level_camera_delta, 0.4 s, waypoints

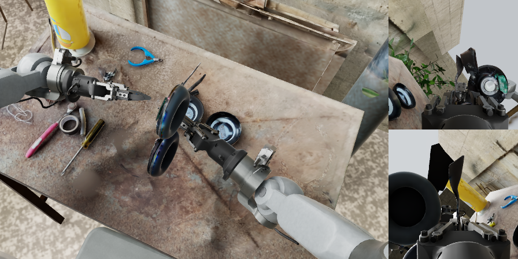R -49 795 432, -76 -4 65, 40 76 51, 8. L -116 779 462, 95 -13 -29, -27 -82 -51, 38. Camera 960, 0 90 44, 100 0 0

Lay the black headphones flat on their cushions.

R493497495501500506492 L513497495500500500501
